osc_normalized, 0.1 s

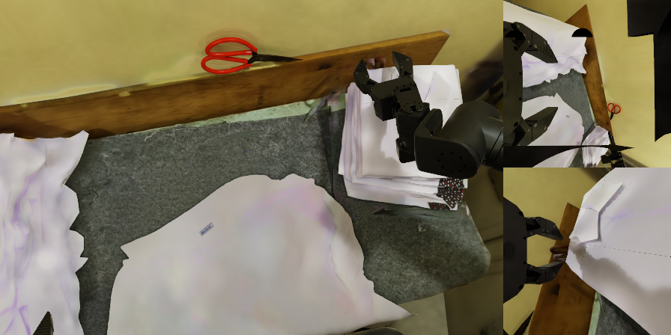R 632 -313 171, 85 -17 -49, 5 96 -26, 62. L 268 436 251, 75 -34 -57, -42 -91 0, 108. Camera 173 67 1015, 31 -6 -95, -20 -98 0

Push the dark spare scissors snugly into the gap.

[-0.002, -0.001, -0.003, 0.000, 0.000, 0.000, -0.16, 0.000, 0.000, 0.000, 0.000, 0.000, 0.000, -1.00]
